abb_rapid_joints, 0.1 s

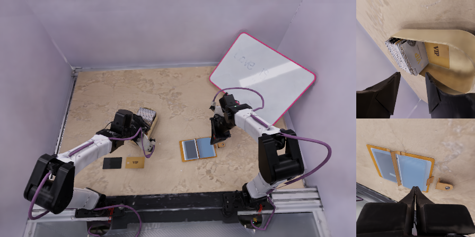R joints 12 95 58 -43 -21 8, 259 -182 50, 6 38 -92, 11 -92 -37, 0. L joints -25 85 42 -7 7 105, 355 155 76, 52 -38 -76, -55 54 -64, 50. Camera -86 -27 938, 47 0 -88, -4 -100 -2
T_ROB_R: MoveAbsJ [12.3,95.0,58.2,-43.4,-21.3,8.4], vmax, fine, tool0;
T_ROB_R: g_MoveTo 0.0;
T_ROB_L: MoveAbsJ [-25.0,84.9,42.1,-6.8,7.0,105.4], vmax, fine, tool0;
T_ROB_L: g_MoveTo 49.9;

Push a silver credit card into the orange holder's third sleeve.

T_ROB_L: MoveAbsJ [-25.2,87.3,40.9,-3.7,7.0,105.4], vmax, fine, tool0;
T_ROB_L: g_MoveTo 50.2;
